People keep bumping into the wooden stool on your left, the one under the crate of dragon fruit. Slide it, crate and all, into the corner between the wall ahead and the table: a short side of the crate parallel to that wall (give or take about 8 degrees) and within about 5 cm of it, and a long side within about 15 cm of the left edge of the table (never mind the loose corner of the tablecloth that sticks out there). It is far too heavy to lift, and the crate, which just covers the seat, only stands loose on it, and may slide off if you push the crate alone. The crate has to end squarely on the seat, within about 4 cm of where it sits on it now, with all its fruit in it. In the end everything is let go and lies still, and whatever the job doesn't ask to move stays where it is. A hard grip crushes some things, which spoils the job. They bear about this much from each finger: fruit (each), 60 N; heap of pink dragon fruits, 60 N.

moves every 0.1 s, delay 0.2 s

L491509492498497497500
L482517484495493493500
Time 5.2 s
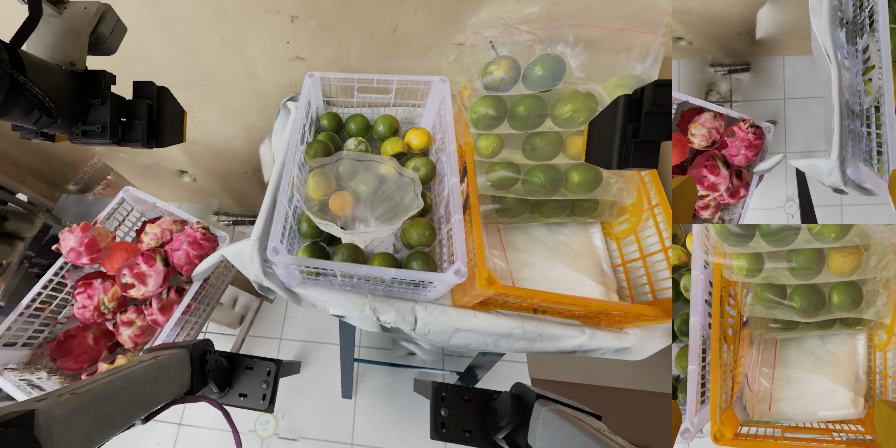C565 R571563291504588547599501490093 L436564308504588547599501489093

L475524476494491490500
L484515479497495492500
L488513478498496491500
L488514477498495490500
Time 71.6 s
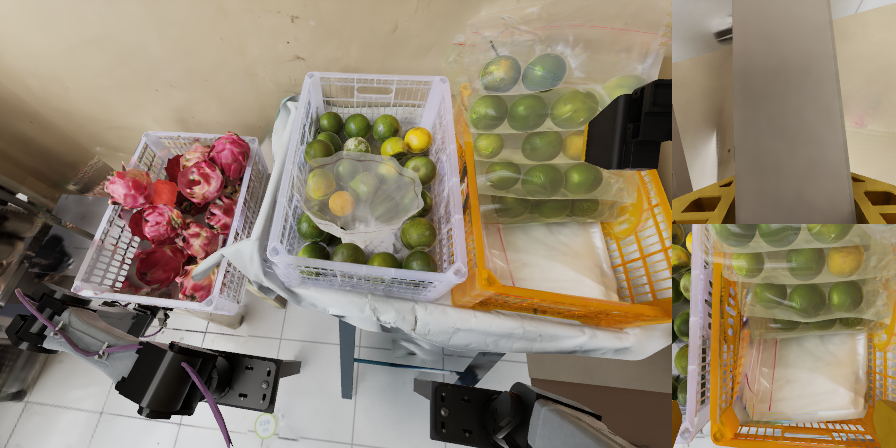C565 R571563291504588547599501490093 L350722305496556582404476512039

L527485568507520517490
L530484574508522518490
L527486570508520517490
L527486568507520517490
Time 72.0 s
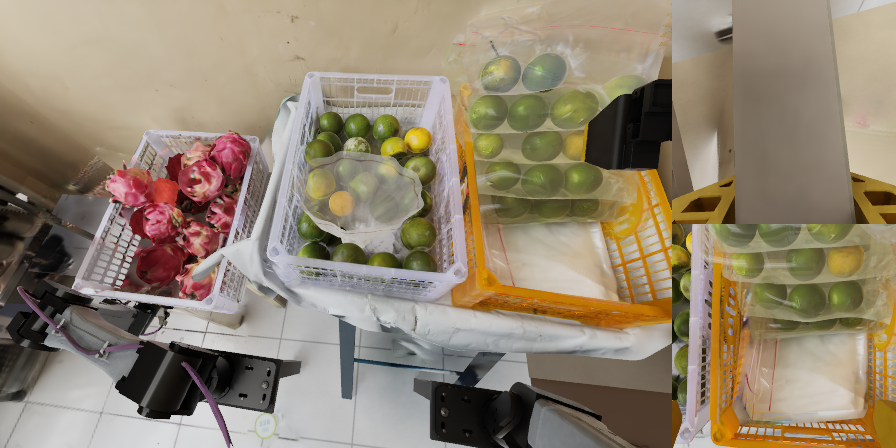C565 R571563291504588547599501490093 L350722306497557582404476513039

L531487578508522519490
L528489573508519518490
L531487575508521519490
L528488571508519518490
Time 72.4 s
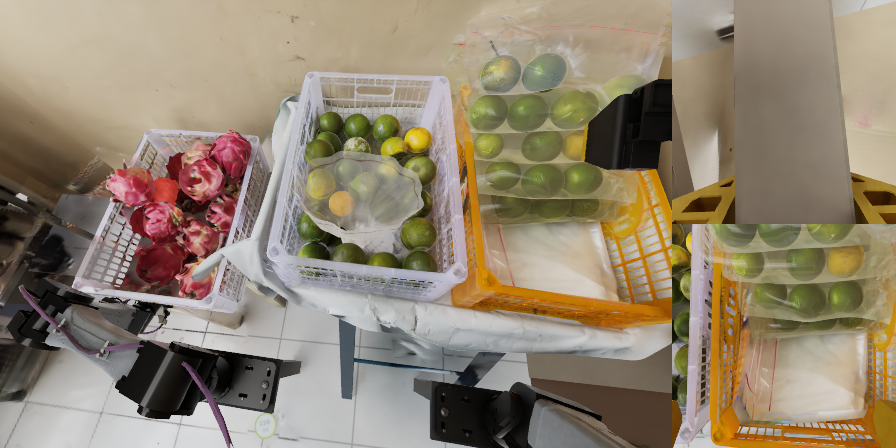C565 R571563291504588547599501490093 L350722307498557582404477513039

L532489581508521520490
L528491575508519519490
L532491584508521520490
L528492577508518519490
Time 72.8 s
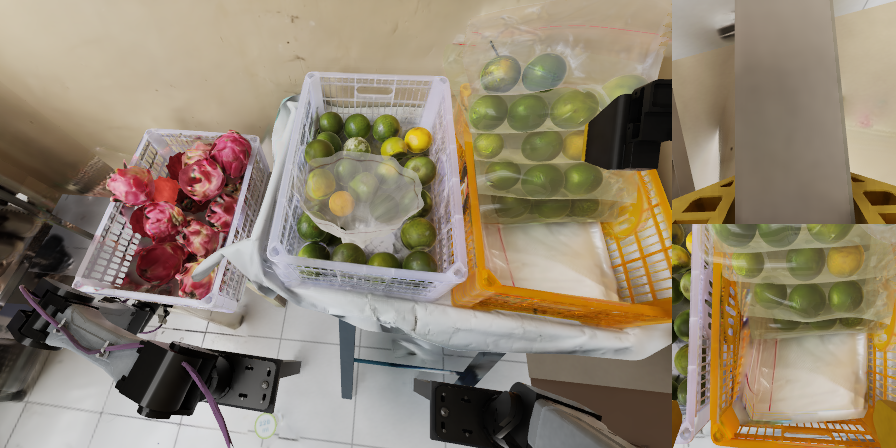C565 R571563291504588547599501490093 L350722307499556583403478514039

L532494581507519520490
L529494577508517519490
L500500500500500500490
L500500500500500500490
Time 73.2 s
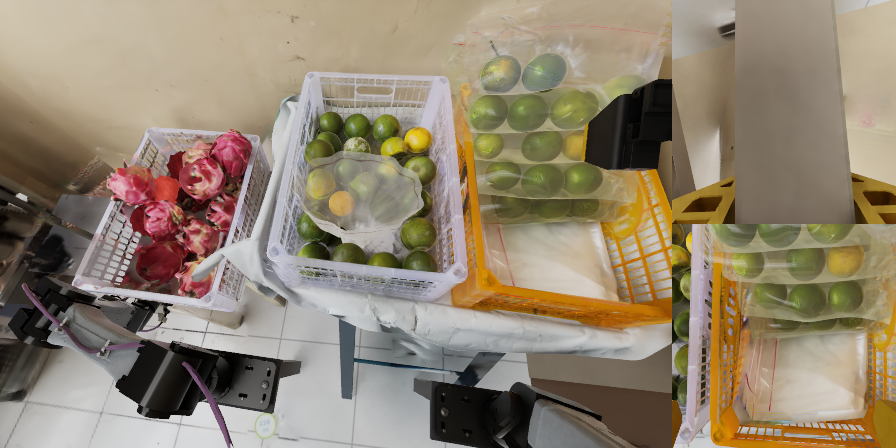C565 R571563291504588547599501490093 L349722308500556583404478515039

L502499499
L502499499
L503499499
L503500499
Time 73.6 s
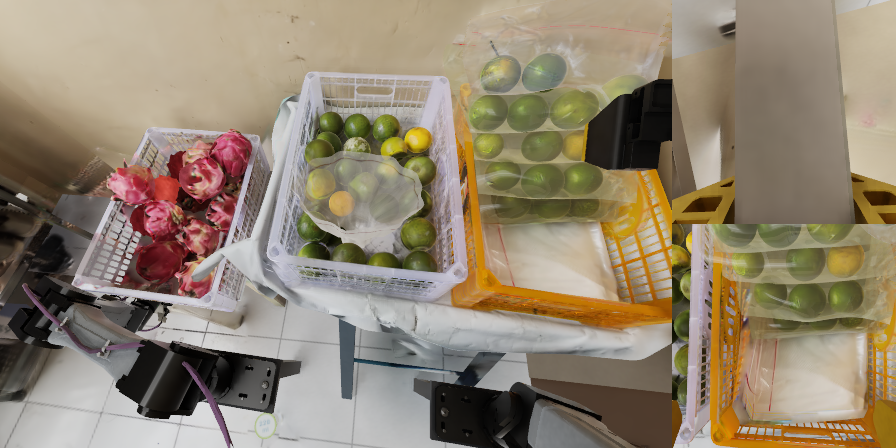C565 R571563291504588547599501490093 L349722308501556583404479515039

L502498493500501501540
L501497487500501501540
L498496473500501502540
L488499458496499508518
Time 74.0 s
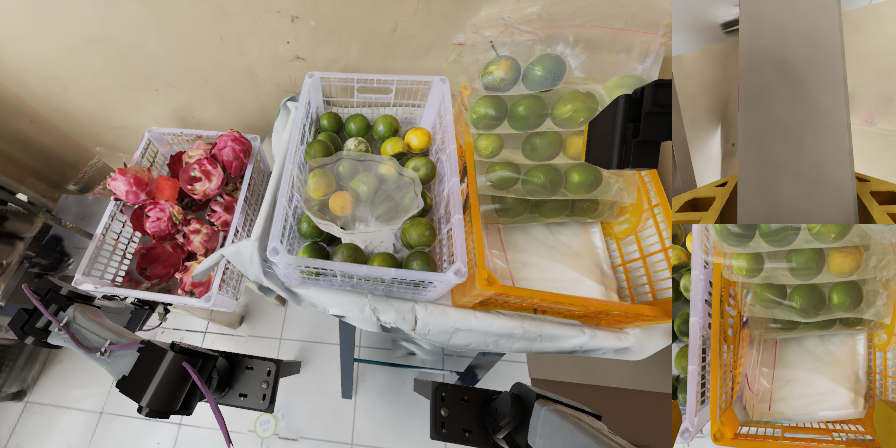C565 R571563291504588547599501490093 L351722309504554584403482516059

L482500450493499512513
L485499447492501514505
L491498448491503513500
L497499452491505512500
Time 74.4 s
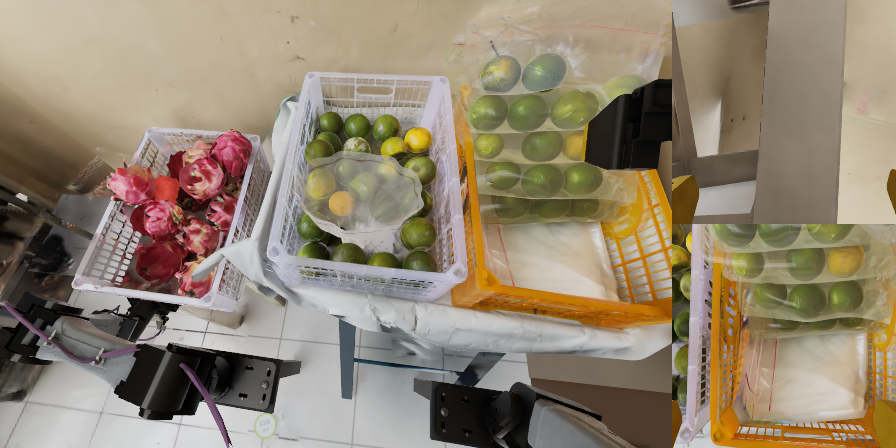C565 R571563291504588547599501490093 L349718300505548587401489512092

L501491449492508509500
L503482447494511506500
L504468452496514502500
L505457458497517501500
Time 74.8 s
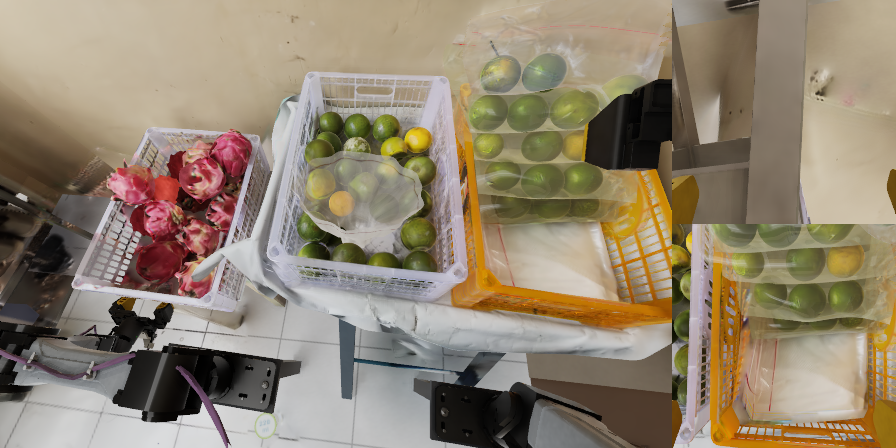C565 R571563291504588547599501490093 L346712287505547588401489512092

L514448472499520498500
L524445482500521495500
L533445492500521493500
L536445497500520492500
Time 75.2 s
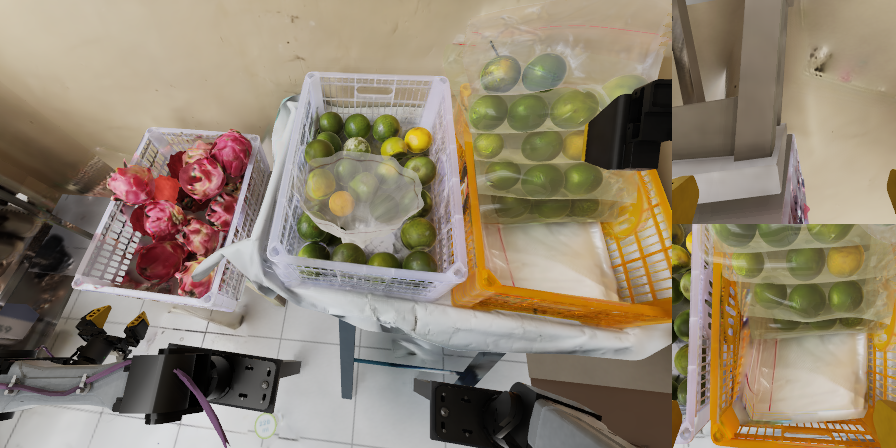C565 R571563291504588547599501490093 L340696277512541590402491517092

L535445503499519495500
L531444508498517498500
L528464507497516501500
L527486503496514502500
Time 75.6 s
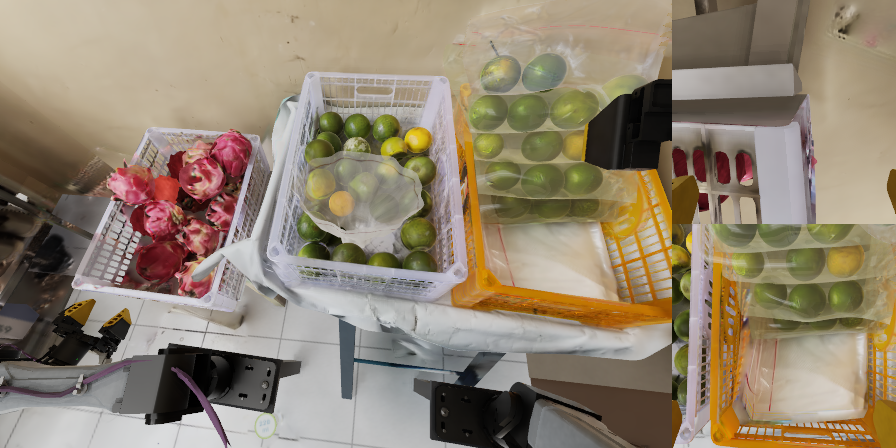C565 R571563291504588547599501490093 L343677278524534591403500525092

L525507496495512503500
L526516491494511503500
L525517491494511503500
L524517491494511504500
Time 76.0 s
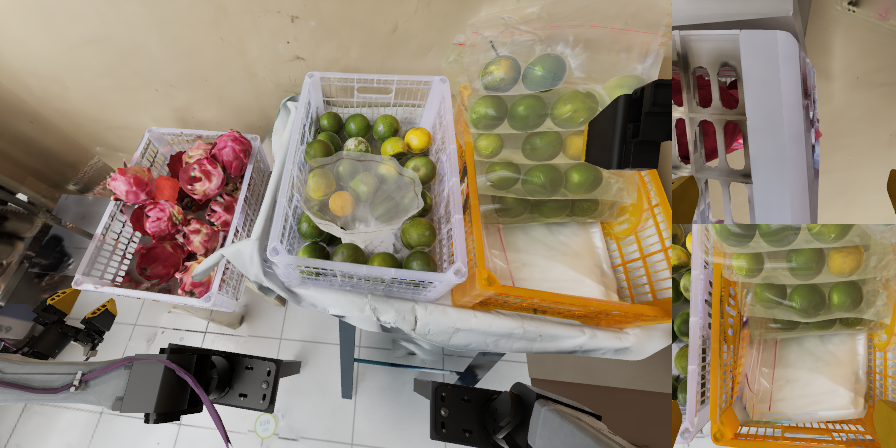C565 R571563291504588547599501490093 L344666282527531591404501528092

L520515491494511505500
L517514491494510505500
L512512492494509504500
L509510493495507503500
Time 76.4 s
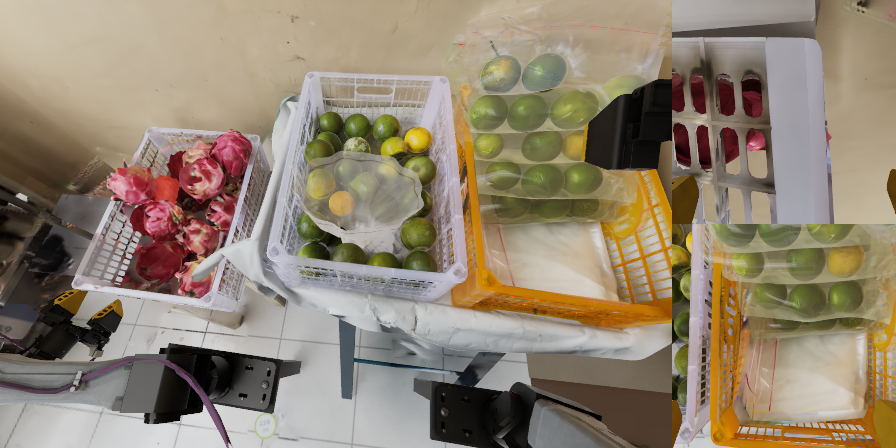C565 R571563291504588547599501490093 L347667281530532590405501531092

L506507495496505502500
L504505496497503501500
L502504498
L501502499
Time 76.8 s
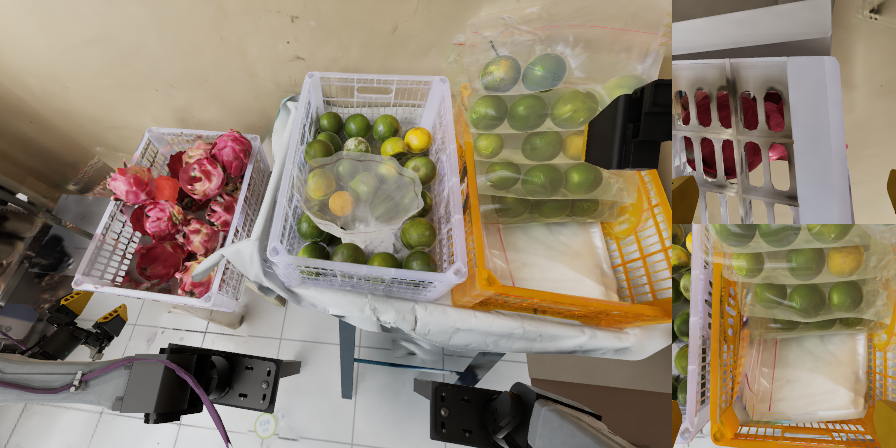C565 R571563291504588547599501490093 L350669280534536587407499537092

hold
hold
hold
L503499504500499498500
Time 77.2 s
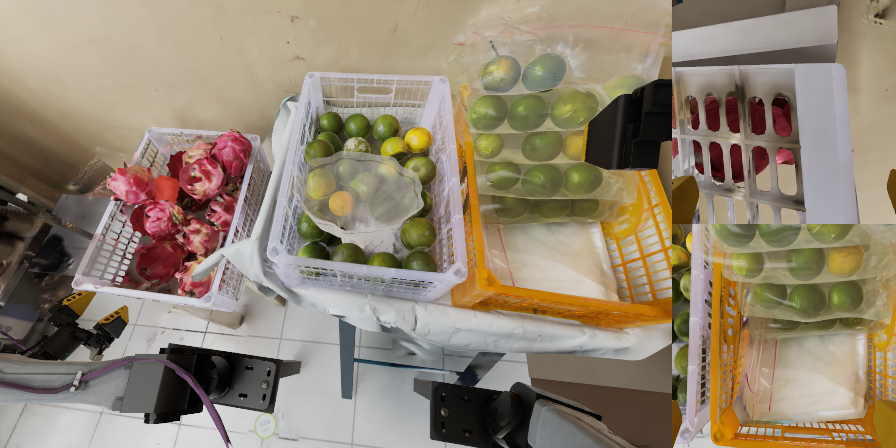C565 R571563291504588547599501490093 L350670279535537586408499538092

L506499509
L507497513500498498500
L502494517501498500500
L496489523503499503500
L497487528506500502500
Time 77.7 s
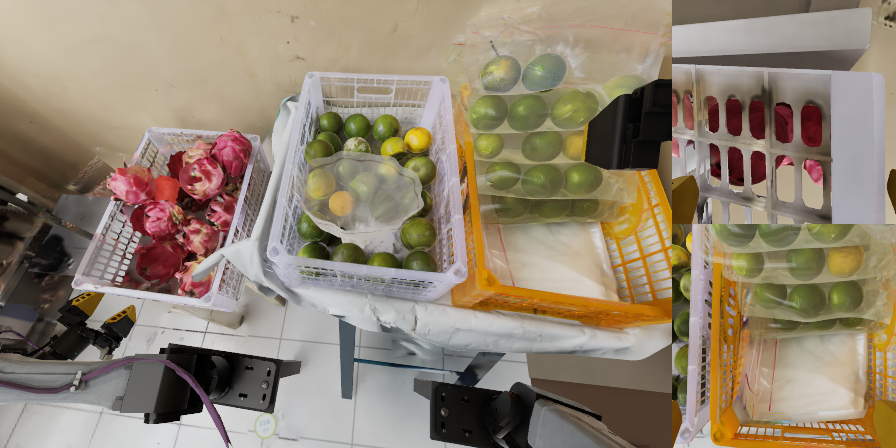C565 R571563291504588547599501490093 L354671280536536586407505537092

L499485534508500502500
L502484540510501501500
L504484540510501500500
L505483538510500498500
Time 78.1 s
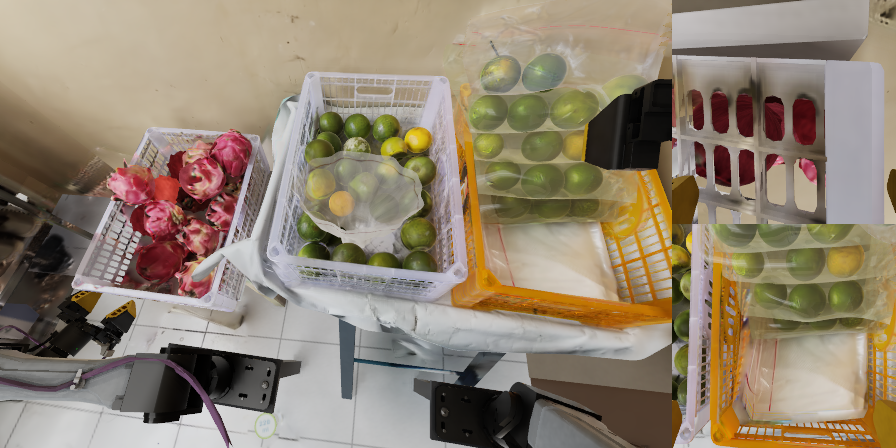C565 R571563291504588547599501490093 L354670283535534587407504536092

L507484541510500498500
L508484544510500499500
L509484545510500499500
L510484547511500498500
L511484549511500497500
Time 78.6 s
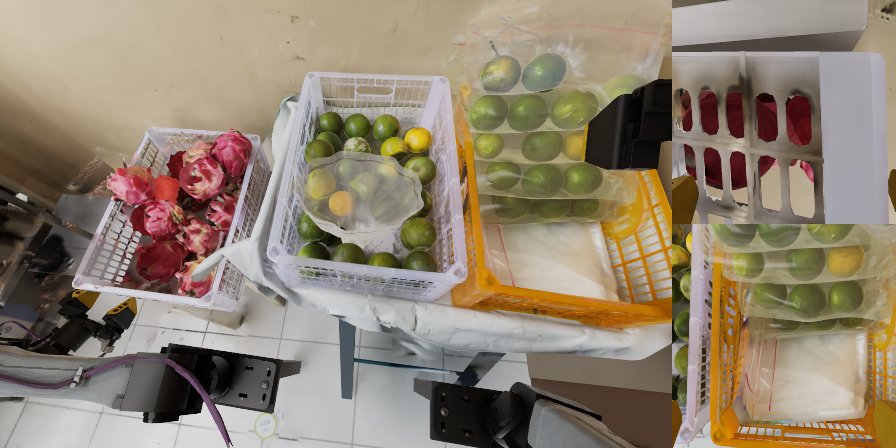C565 R571563291504588547599501490093 L354670284535535587407502537092

L512484550512500496500
L513484551512501496500
L514484552513501495500
L514483550513501495500
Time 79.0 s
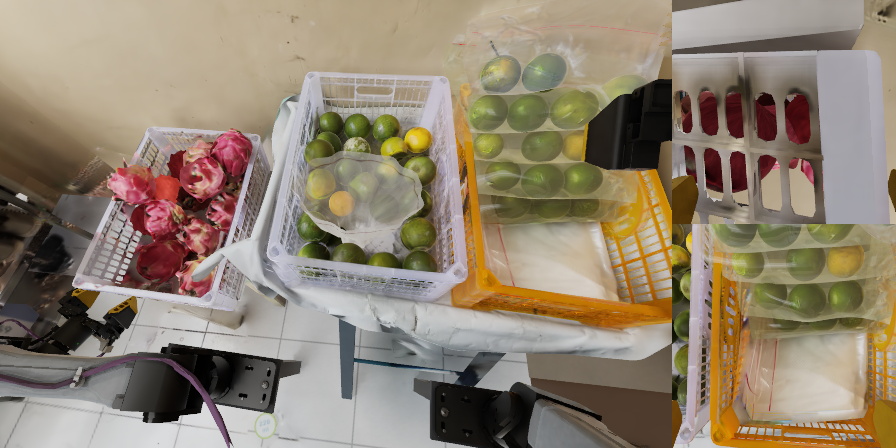C565 R571563291504588547599501490093 L354670285534537586407500536093

L515483550513500495500
L516483552513500495500
L516483551513500495500
L516483552513501494500
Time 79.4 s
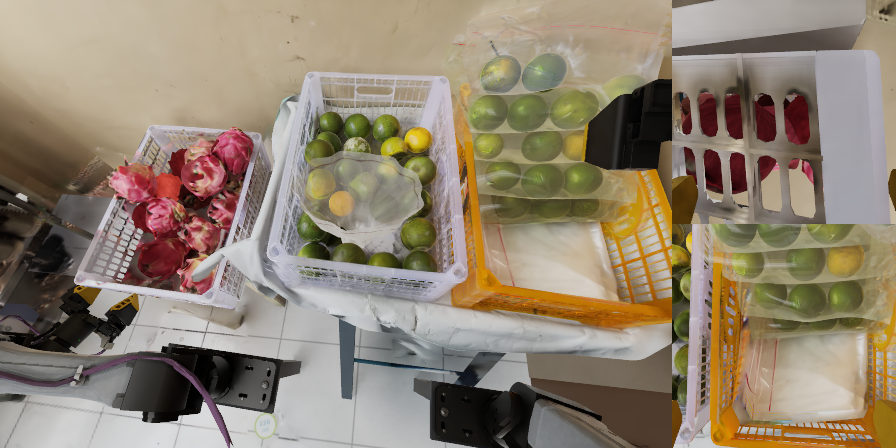C565 R571563291504588547599501490093 L355670286534537586407499537093

L517483551514501494500
L518483550514501494500
L517482548514501494500
L518482549514502493500
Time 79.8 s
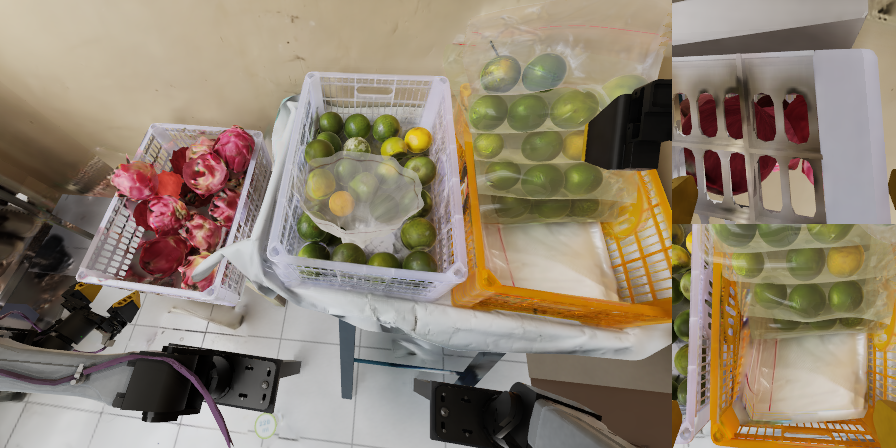C565 R571563291504588547599501490093 L355669288533538586407498537093

L519482551514502493500
L520482551514502493500
L521482553514502494500
L521481552514502493500
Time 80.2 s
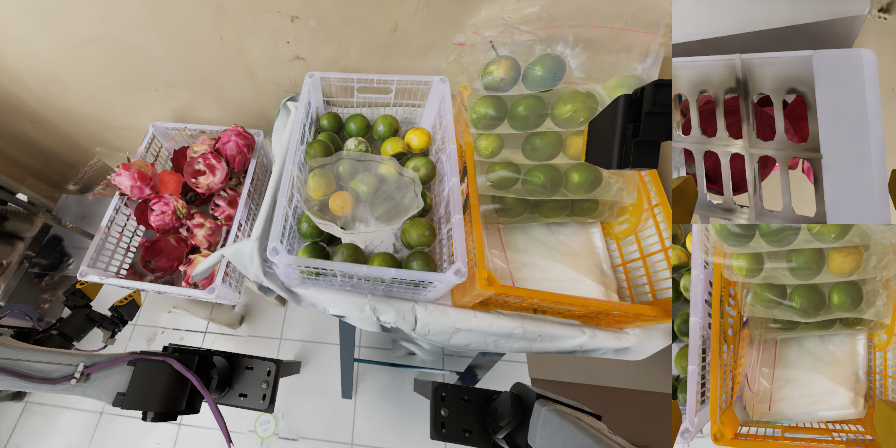C565 R571563291504588547599501490093 L356669289533538586407498537093

L521481551514502493500
L520481548514502493500
L523481555515503492500
L522482552514502493500
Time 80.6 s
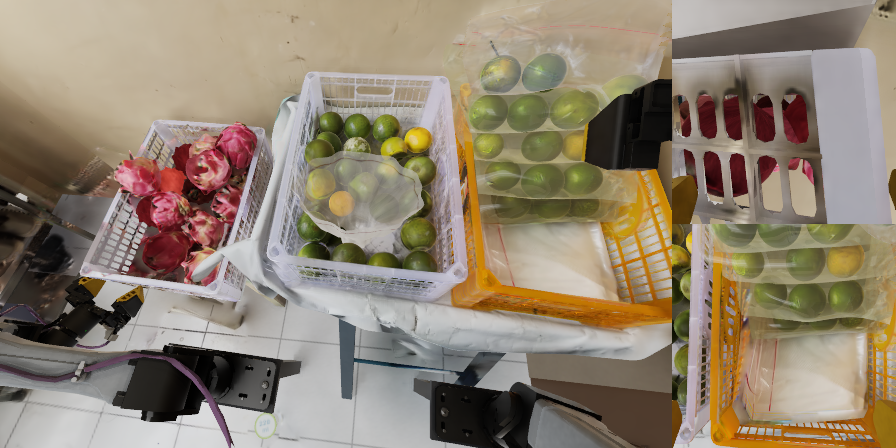C565 R571563291504588547599501490093 L356669291533538586407497537093

L520482550514503493500
L500500500500500500500
L500500500500500500500
hold
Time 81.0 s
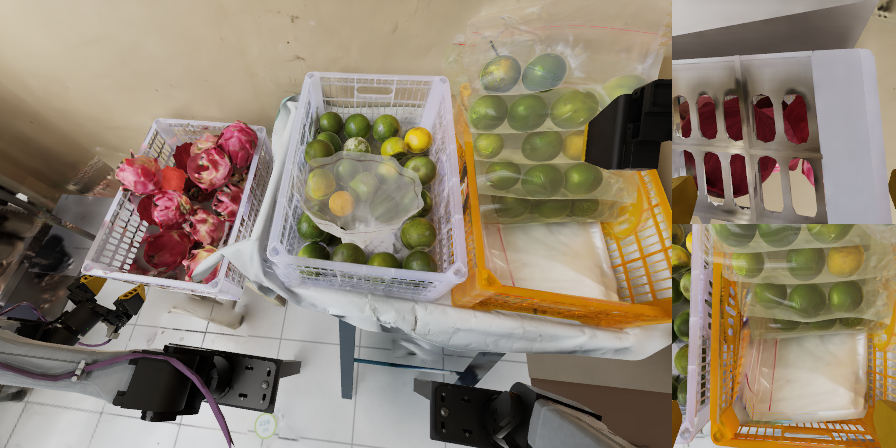C565 R571563291504588547599501490093 L357670292532539586407496536093

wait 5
L493497489
L486494478
L487495480
L488498475499497499500
L497504476498496496500
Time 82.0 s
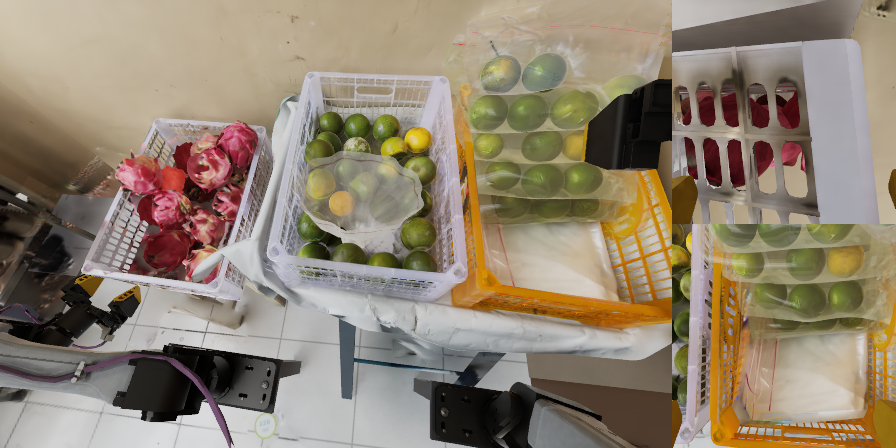C565 R571563291504588547599501490093 L354667289532539586407495536093

L499505477498495495500
L498505483498496497500
L498505485498496498500
L498504487498497498500
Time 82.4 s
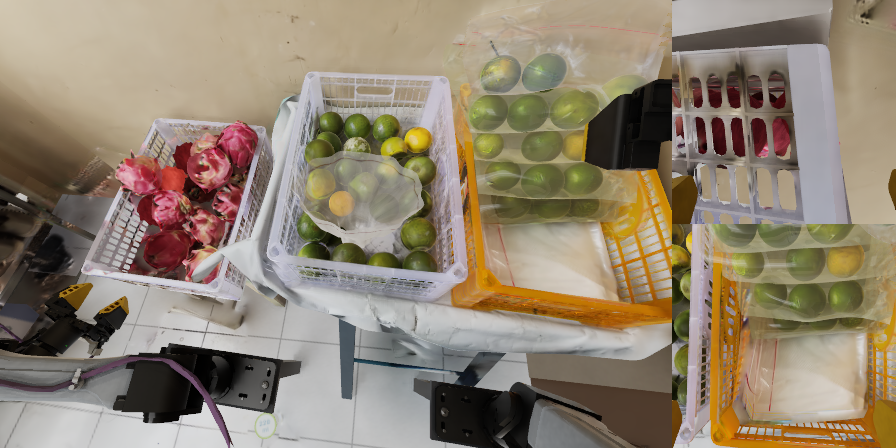C565 R571563291504588547599501490093 L351666282528540587405497532093

L498503488499496498500
L497501487499496498500
L497501488499496498500
L497500489498496498500
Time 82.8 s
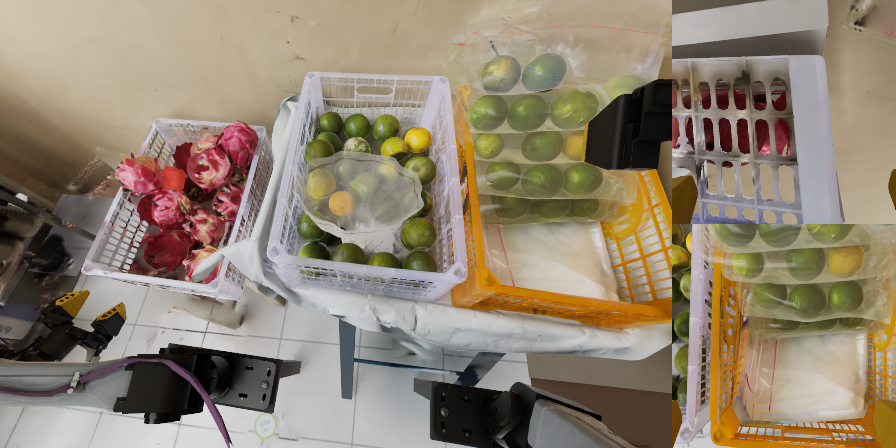C565 R571563291504588547599501490093 L350666279526541587404498529093

L497499489498496498500
L497499490498497499500
L494497493
L494497495
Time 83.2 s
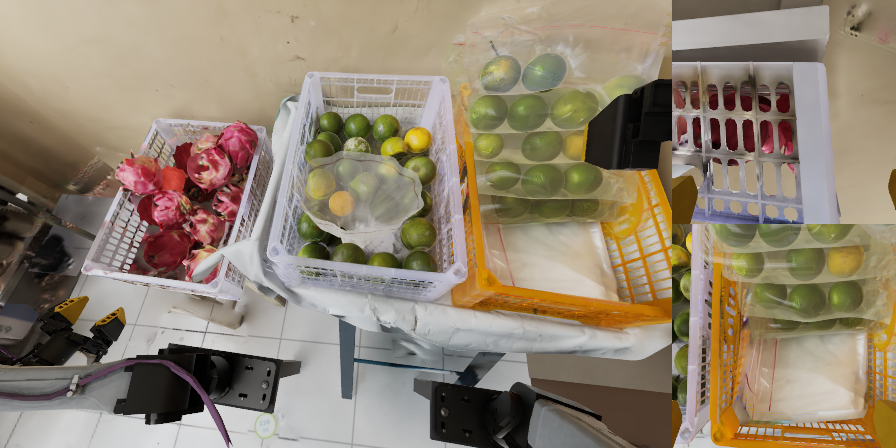C565 R571563291504588547599501490093 L350667276525541588404501527093

L495496497
L494496497
L494496497
L495496497
L495496498
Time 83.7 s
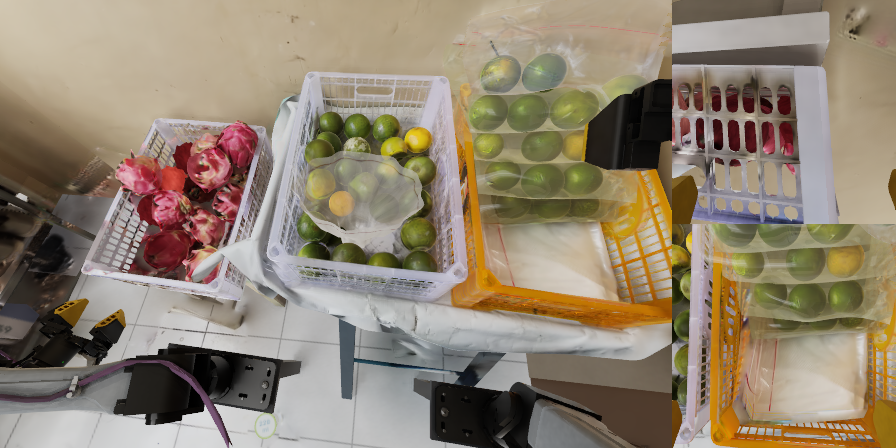C565 R571563291504588547599501490093 L350667275524542587403501526093

L495496499
L496498500
L498499500
hold
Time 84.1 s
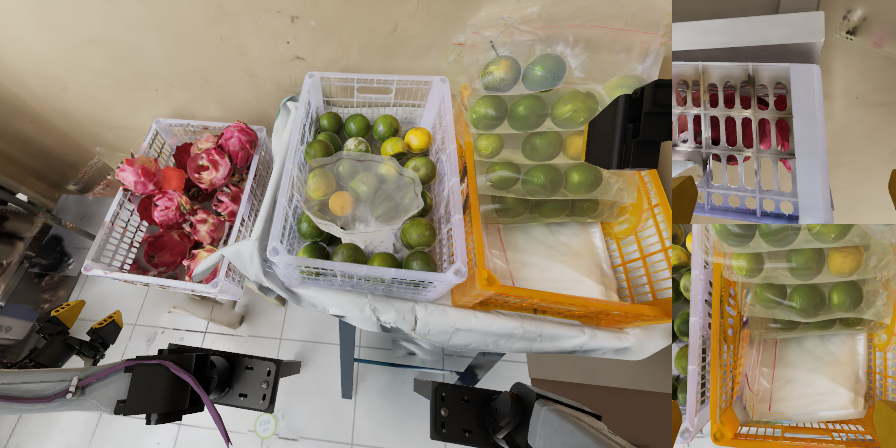C565 R571563291504588547599501490093 L349666274523542588403501525093

hold
hold
hold
hold
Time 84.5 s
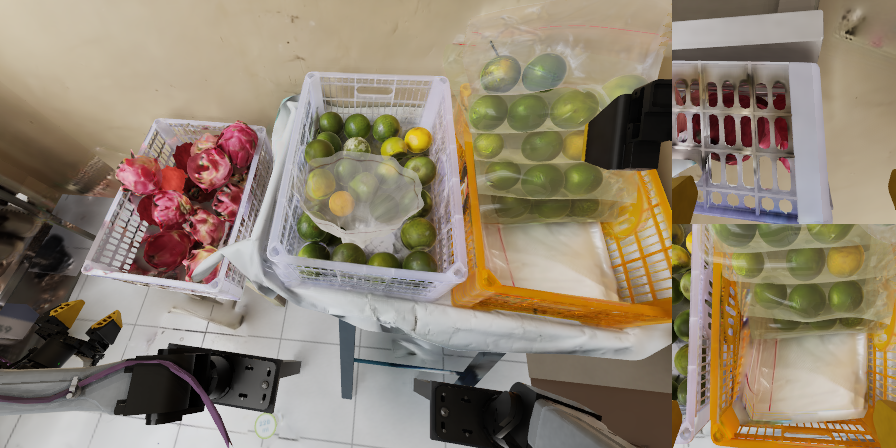C565 R571563291504588547599501490093 L349666274523543588403501525093

hold
hold
hold
hold
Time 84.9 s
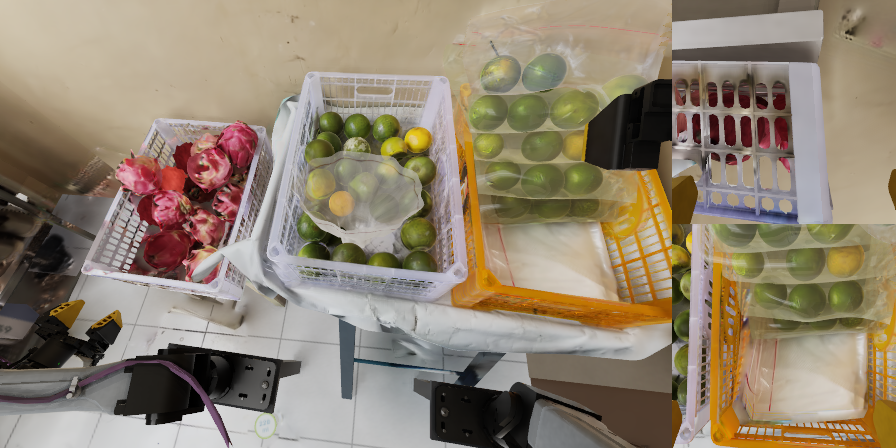C565 R571563291504588547599501490093 L349666274523543588403501525093

hold
hold
hold
hold
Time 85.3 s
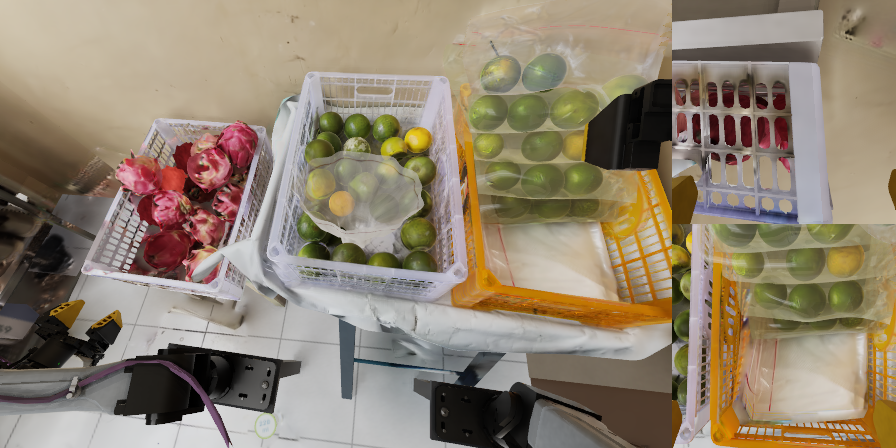C565 R571563291504588547599501490093 L349666274523543588403501525093

done
